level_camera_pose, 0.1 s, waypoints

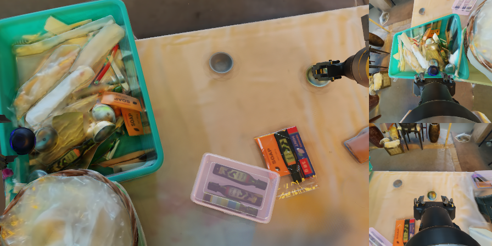R 313 884 485, -8 88 47, 98 0 18, 72. L -348 876 321, 16 92 36, 22 32 -92, 69. Camera 975, 0 93 38, 100 0 0
R578721371492588547598500518072 L413719330516592536522532408069

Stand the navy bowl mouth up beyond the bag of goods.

R578721372492588546598500518072 L414726332516592535521531407068
